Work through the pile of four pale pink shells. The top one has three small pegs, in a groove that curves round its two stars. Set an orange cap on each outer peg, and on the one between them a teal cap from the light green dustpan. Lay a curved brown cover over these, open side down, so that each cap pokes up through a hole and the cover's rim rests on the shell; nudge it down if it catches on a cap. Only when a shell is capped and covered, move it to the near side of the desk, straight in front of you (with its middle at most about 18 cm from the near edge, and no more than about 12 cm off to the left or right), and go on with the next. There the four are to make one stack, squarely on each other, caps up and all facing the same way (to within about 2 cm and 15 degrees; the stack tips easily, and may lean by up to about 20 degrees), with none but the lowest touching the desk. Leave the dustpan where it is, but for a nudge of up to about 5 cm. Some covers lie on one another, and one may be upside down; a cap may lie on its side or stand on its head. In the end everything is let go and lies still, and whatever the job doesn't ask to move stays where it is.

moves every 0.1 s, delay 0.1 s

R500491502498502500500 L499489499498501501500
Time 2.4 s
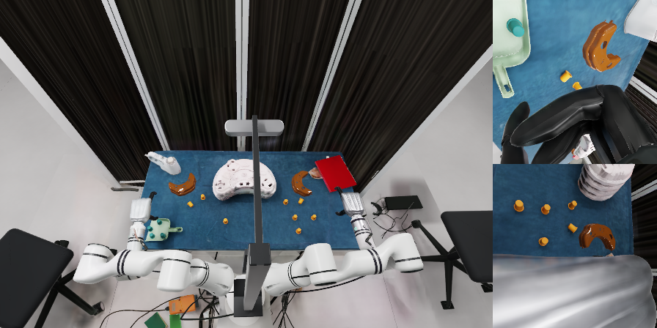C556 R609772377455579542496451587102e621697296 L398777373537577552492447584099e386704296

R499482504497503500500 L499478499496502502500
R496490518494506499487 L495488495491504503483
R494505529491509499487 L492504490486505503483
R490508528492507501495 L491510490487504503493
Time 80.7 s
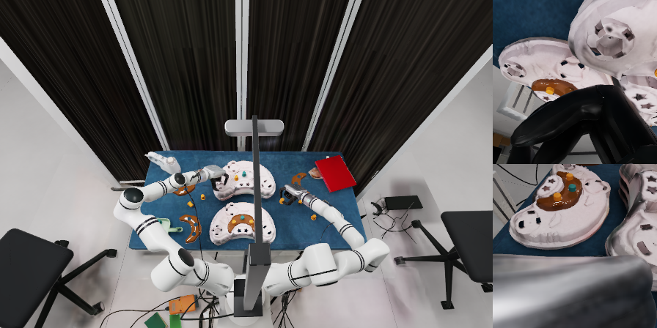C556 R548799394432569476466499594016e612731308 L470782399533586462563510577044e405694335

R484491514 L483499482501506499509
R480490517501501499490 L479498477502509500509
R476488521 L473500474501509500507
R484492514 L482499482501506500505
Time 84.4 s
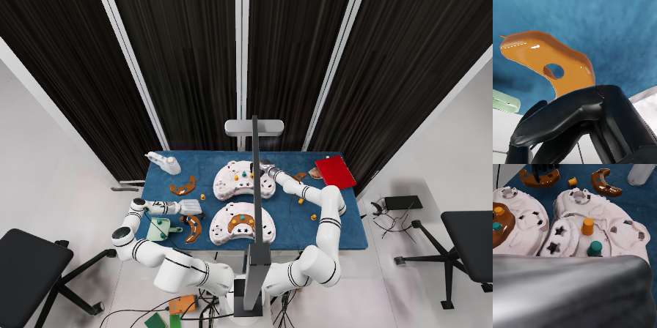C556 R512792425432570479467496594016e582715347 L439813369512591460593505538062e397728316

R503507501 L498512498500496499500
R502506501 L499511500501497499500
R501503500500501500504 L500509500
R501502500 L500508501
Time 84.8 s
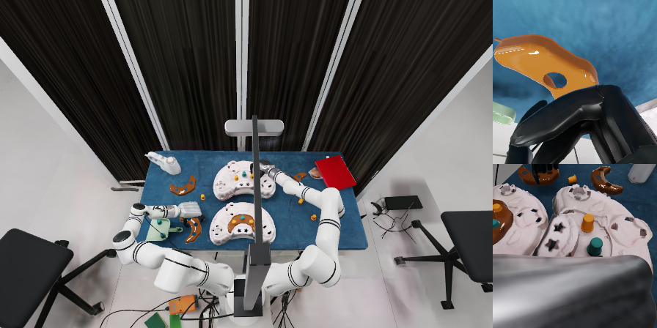C556 R512794425432570480468496595016e582717346 L438818368514591461591504541062e397731314

R501500500500500500520 L500505502500499500492
R501499501500500500520 L500502501500499500492
R501500501499500500509 L500500501500499500465
L500500501500500500468
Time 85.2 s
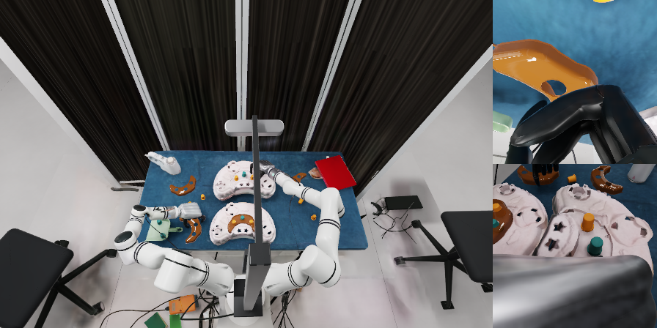C556 R512794425432570479468497595023e582717346 L438819368514591461591504542054e398732314

R502488500 L499500501500500500486
R503478499 L500500501500500500486
R518479499500500499517 L500491500500499500486
R531488495499499499517 L500483500500498500490
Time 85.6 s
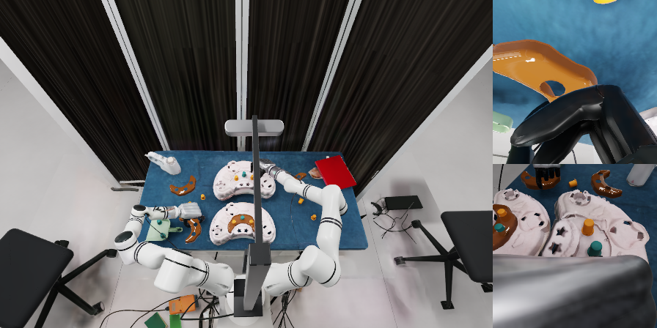C556 R514788424432570479468497595031e586713346 L438818368515591460591504542047e397730313

R537494493498499499509 L498480501500497500490
R536498494499499499518 L499473501500496500490
R535502493499499499518 L499466501501496500490
R536505492498500500510 L498462501501496501490
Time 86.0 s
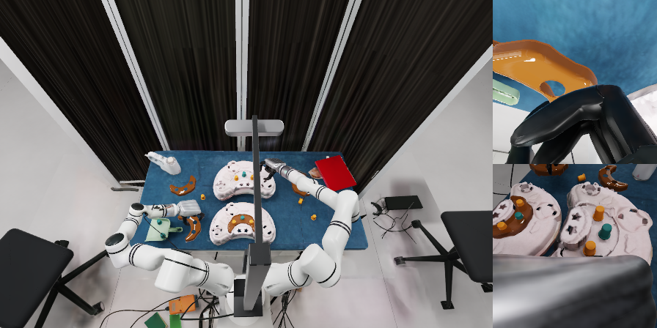C556 R529787421434571476466499594051e595714339 L439808368517590461588504547047e392724309

R524503495 L498475501
R524506496499500500516 L501476504501496501490
R528510494499499499516 L504470505500493500490
R535513493497500500510 L505463508501493500490
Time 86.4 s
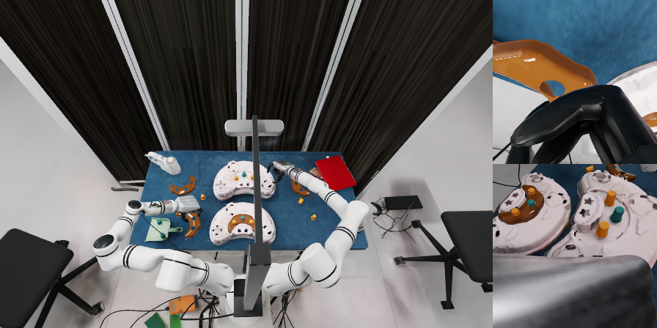C556 R540790419435572475464501593064e601721333 L439796369520590462585504553047e389715305

R522508495 L503476505501496501490
R516515496498501501511 L510486512501493501490
R517525496499500500510 L519490520500488500490
R520531494498500501507 L523489524501488501490
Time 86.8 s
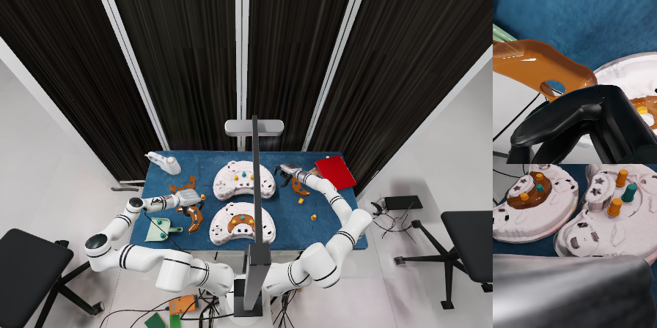C556 R549797418437573474464502593072e601728329 L444788374524590465577504564047e388707305

R510524496 L524494524500489501490
R502519498 L524498525500488501490
R498517499 L525500526501488501490
R498510499 L515500515501493501490
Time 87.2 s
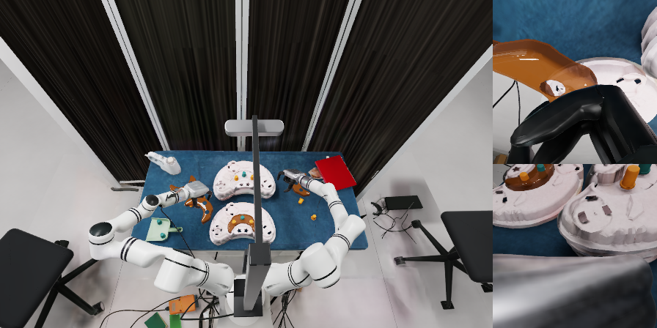C556 R552806417436572473464503593073e597735328 L454787384530591470564504577047e391701314

R498503499 L515501515500493501490
L520501521499489501490
L526499526501488501490
L515500516501493501490
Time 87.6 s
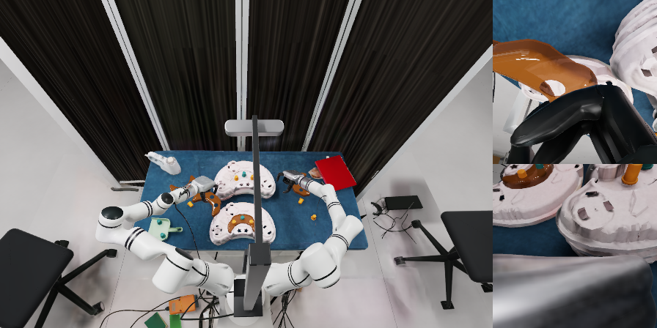C556 R552807417435571473464503593073e596737328 L461787391533590474554505584047e396697324

L515501515500493501490
L521502521499489500490
L528500526500488501490
L517500516500493501490e528493523
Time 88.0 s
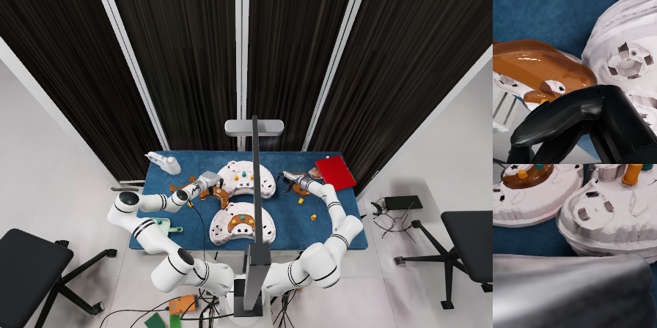C556 R552807417435571473464503593073e596737328 L470787400537590479540505592047e408693337

L517500517501493501490
L519501523500489501490
L527499527501488500490
L517499518501493501490
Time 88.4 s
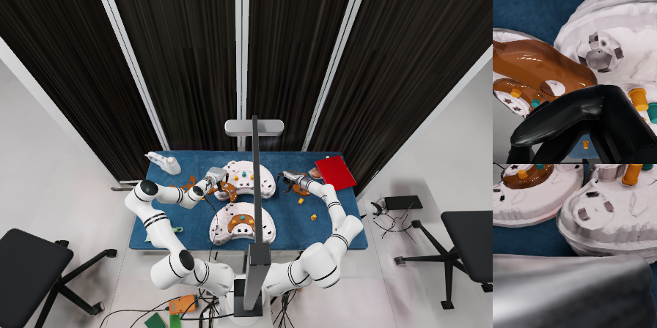C556 R552807417435571472464503593073e596737328 L478787408539591484526505596047e421692346

L517500517500492501490
L520501523500488501490
L528499527501488500490
L518499517501493500490
